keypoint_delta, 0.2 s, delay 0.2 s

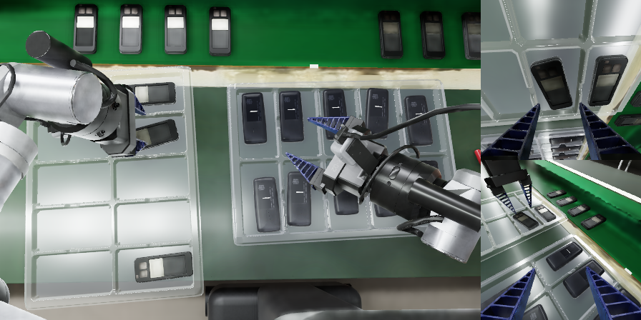R 150 735 180, -74 45 50, 54 -7 84, 73. L -143 804 212, 22 97 9, -7 -8 99, 57. Camera 862, 6 98 19, 100 -6 0

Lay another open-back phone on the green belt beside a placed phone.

R501502500495498486490494499 L488511494498501493528490508
